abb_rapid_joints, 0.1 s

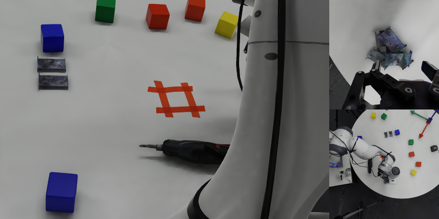R joints -6 42 -24 -99 15 134 19, 572 -316 53, -9 -5 -99, 82 57 -11, 84. Camera -121 205 701, 65 -27 -71, -19 -96 20
MoveAbsJ [-6.2,41.6,-23.9,-98.8,14.8,133.7,19.2], vmax, fine, tool0;
g_MoveTo 84.2;

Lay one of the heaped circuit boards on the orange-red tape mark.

MoveAbsJ [-5.9,42.1,-24.1,-98.6,14.4,133.7,19.7], vmax, fine, tool0;
g_MoveTo 84.3;
